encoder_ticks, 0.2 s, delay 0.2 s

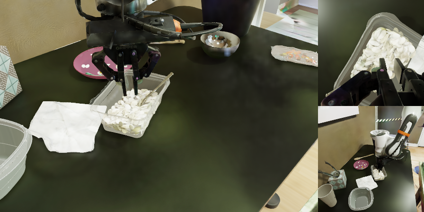R joints -7 18 11 -141 -10 157 43, 475 50 100, 0 0 -100, 51 86 -1, 19. Camera 67 311 435, 60 -50 -62, -65 -76 -1
1973,2257,2175,449,1940,3839,2541,19

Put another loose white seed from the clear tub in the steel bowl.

1984,2297,2160,461,1917,3869,2557,20
